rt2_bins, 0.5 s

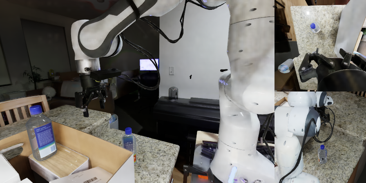R 515 141 273, -4 -2 -100, 3 100 -2, 88. Camera 121 533 489, 43 -87 -24, -90 -44 -3

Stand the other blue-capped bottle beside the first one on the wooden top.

0 76 88 88 129 128 129 1
